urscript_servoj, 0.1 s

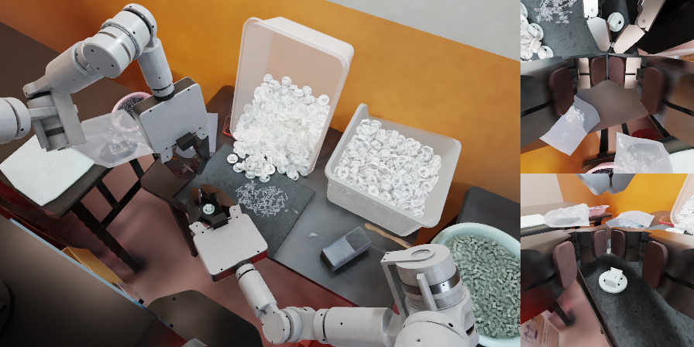R joints -36 85 -43 -82 120 -52 -43, 427 147 44, 52 83 -21, 83 -54 -9, 17. L joints -141 -87 144 -105 -56 120 31, 443 167 98, -3 -11 -99, -93 37 -1, 13. Camera 75 -252 932, 47 26 -85, 49 -87 0
servoj([-0.6207, 1.4904, -0.7488, -1.4359, 2.0872, -0.9150, -0.7493]) # right
rq_move(212) # right
servoj([-2.4573, -1.5263, 2.5161, -1.8342, -0.9847, 2.0895, 0.5420]) # left
rq_move(223) # left

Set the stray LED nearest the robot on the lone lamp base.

servoj([-0.6261, 1.4887, -0.7473, -1.4444, 2.0843, -0.9322, -0.7607]) # right
rq_move(224) # left
